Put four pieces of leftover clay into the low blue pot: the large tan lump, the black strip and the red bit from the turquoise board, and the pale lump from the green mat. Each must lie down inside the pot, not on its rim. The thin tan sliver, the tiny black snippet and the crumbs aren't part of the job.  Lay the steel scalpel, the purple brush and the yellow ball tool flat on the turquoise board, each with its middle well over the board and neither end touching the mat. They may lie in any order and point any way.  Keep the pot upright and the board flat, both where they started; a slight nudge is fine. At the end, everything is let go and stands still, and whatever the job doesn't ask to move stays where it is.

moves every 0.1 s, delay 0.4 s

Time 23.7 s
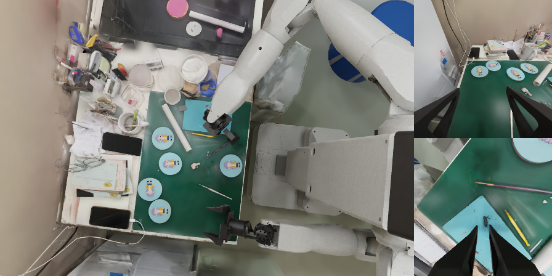C587 R513796279513599500427510432022e569712362 L496765188406532512513498599089e655759173

R499505500
R500504501
R500503501
R499502501
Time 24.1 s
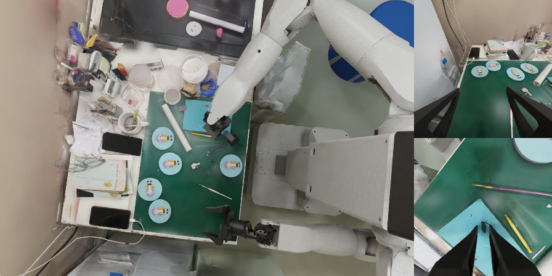C587 R513798278513599500427510432022e569714361 L496765188406532512513498599089e655759173

R499502501501500501485
R499502501501500501485
R500502501500500500493
hold
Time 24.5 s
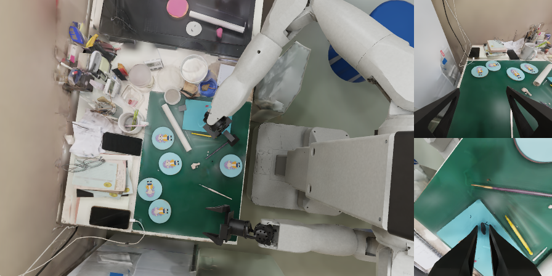C587 R513799278514599500427510432022e569714360 L496765188406532512513498599089e655759173

hold
hold
R500495500
R500489500
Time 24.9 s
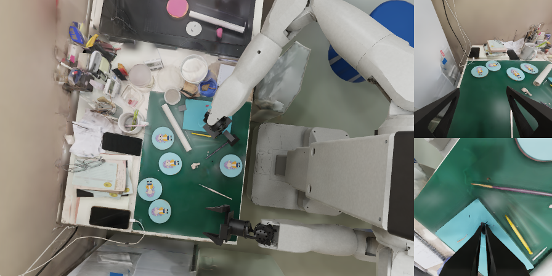C587 R512799278513599500427509432008e569713361 L496765188406532512513498599089e655759173

R498479507
R496471513
R494477512e506492509
R494487506e504498504
R500497499
R505501497
R503499497
R500497498
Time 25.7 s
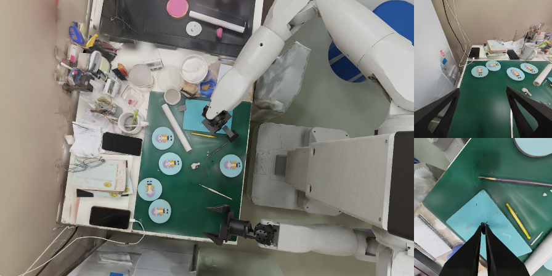C587 R510792283512599500426509433008e571711364 L496765188406532512513498599089e655759173

R500497499
hold
hold
hold
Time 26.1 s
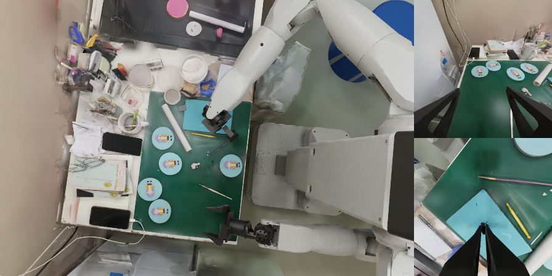C587 R511792282513599500426509433008e571711364 L496765188406532512513498599089e655759173

hold
R498499506500505501500
R496498512499511501500
R495498524499517501500
R495500533499519501500
R495503539499519501500
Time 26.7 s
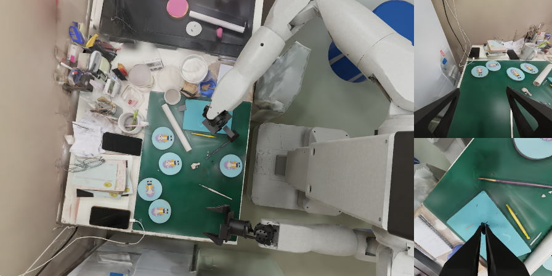C587 R512792282513599500427509433008e572711364 L496765188406532512513498599089e655759173

R494503541499519501500
R496503531500513500500
R496502530499513500500
R494502531498516501500
